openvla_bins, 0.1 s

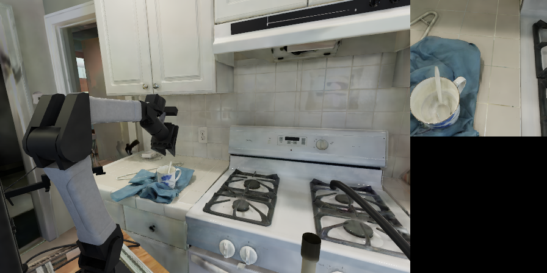R -142 68 785, 25 42 87, 96 4 -29, 38. Camera 455, -3 -98 -22

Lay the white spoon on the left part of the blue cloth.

124 128 133 129 124 127 129
